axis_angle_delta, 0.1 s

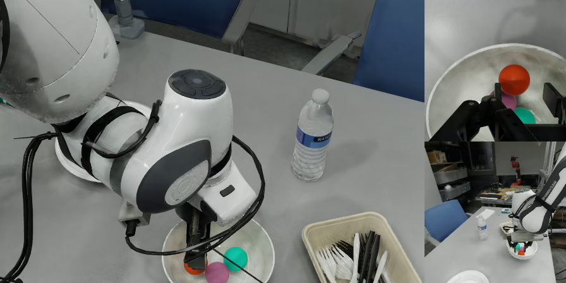R 509 -17 59, -1 0 -100, 83 55 0, 53. Camera 105 -353 835, 56 43 -71, 61 -79 0

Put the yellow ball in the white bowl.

position: -0.1 -0.1 0.2; rotation: -0.60 -0.07 0.80 0.3; gripper: 5.2
